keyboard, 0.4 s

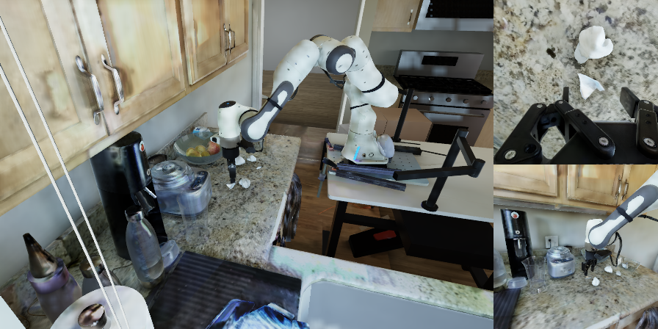R -67 695 1040, 2 100 2, 14 2 -99, 68. Camera 751, 0 52 86, 100 0 0

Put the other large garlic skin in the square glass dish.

> f25
